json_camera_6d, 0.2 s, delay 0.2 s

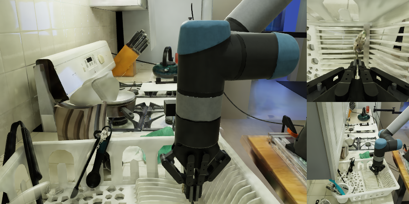R 74 166 461, 0 95 31, 99 -3 12, 4. Camera 365, 0 -95 -31
{"arm": {"position": [0.074, 0.166, 0.461], "rotation": [-0.124, -0.309, 0.943, 0.992, -0.034, 0.119], "gripper": 0.004}}

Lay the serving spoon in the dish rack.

{"arm": {"position": [0.075, 0.171, 0.463], "rotation": [-0.116, -0.312, 0.943, 0.993, -0.040, 0.109], "gripper": 0.021}}
